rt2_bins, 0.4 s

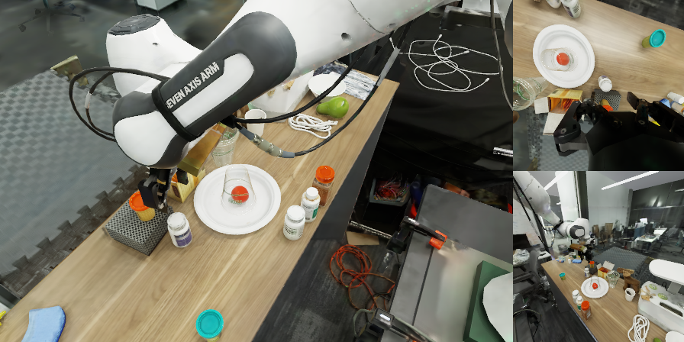R 653 158 170, -1 5 -100, -20 98 5, 70. Camera 295 430 723, 34 -56 -75, -86 -52 0

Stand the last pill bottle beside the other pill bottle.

0 128 128 117 129 127 128 41
